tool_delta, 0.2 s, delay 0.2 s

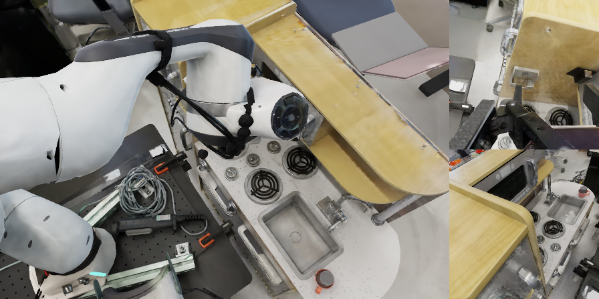R -9 653 486, -31 67 67, 76 -25 60, 68. Camera 1149, 0 90 44, 100 0 0

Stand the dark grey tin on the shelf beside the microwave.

R429526500487514519501
